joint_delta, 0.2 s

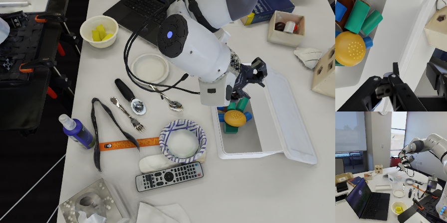R joints -10 61 -10 -76 92 158 -28, 797 -241 181, 69 11 -71, 65 34 68, 44. Camera 537 -553 689, 3 45 -89, 100 -6 0

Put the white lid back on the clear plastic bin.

R523545497558623553529501
